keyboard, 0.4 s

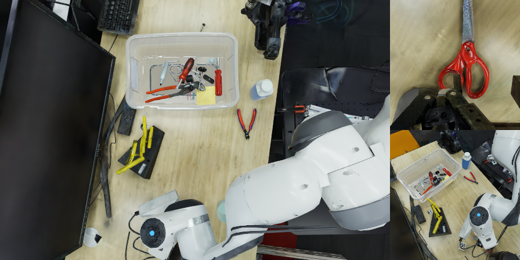R -57 957 -303, 13 96 -25, 92 -2 40, 54. Camera 1029, -1 100 5, 100 1 0

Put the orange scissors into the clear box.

> a1
